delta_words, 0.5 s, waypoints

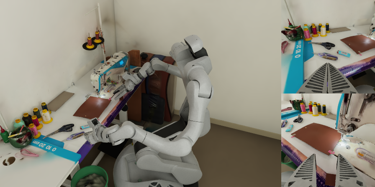R -196 1003 1438, -76 62 -18, -23 0 97, 70. L -329 962 968, -62 56 55, 67 0 74, 0. Base. Camera 1057, 0 56 83, 100 0 0

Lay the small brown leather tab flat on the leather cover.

R right 40 down 10 away 35 cw 6 tipright 1 open 24 L right 0 B500500500
